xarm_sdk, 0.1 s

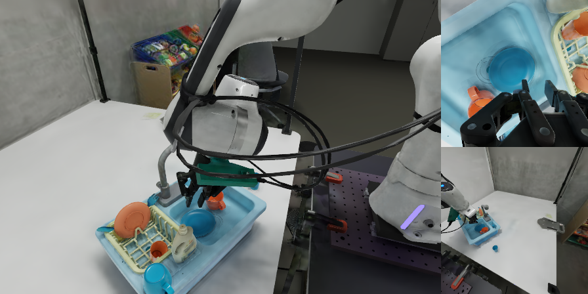R 502 125 143, 29 16 -94, 77 54 33, 30. Camera 289 549 640, 26 -78 -57, -95 -32 0
arm.set_servo_cartesian([501.7, 125.3, 142.8, 160.8, 1.8, 124.5])
arm.set_gripper_position(293)

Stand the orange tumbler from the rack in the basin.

arm.set_servo_cartesian([511.1, 139.1, 161.9, 163.7, 2.2, 128.9])
arm.set_gripper_position(350)
